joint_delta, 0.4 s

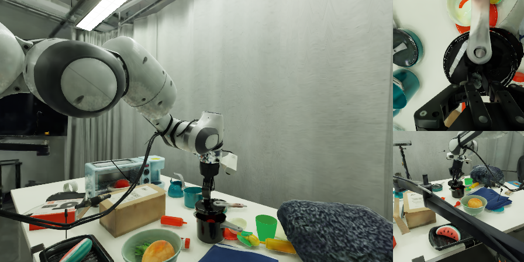R joints -14 43 24 -80 -8 129 -113, 764 83 138, 14 17 -97, -84 -50 -21, 21. Camera 192 -406 429, 72 69 -3, 69 -72 1

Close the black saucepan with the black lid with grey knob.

R490497500488502481483480
